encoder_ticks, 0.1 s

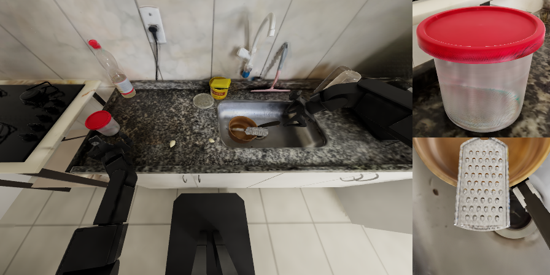R joints -51 56 60 -65 -53 63 40, 564 -356 94, 14 45 -88, 94 -35 -4, 75. L joints -12 -16 5 98 20 37 -2, 475 455 69, 77 63 -11, 63 -77 1, 97. Torso joints 20. Base. Camera 219 24 520, 50 0 -87, -1 -100 0
1466,2688,2729,1313,1440,2767,2501,75,1913,1865,2105,3161,2271,2464,2022,97,20,0,0,2048

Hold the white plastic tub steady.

1466,2688,2729,1313,1440,2767,2501,76,1914,1865,2107,3156,2269,2459,2021,99,20,0,0,2048
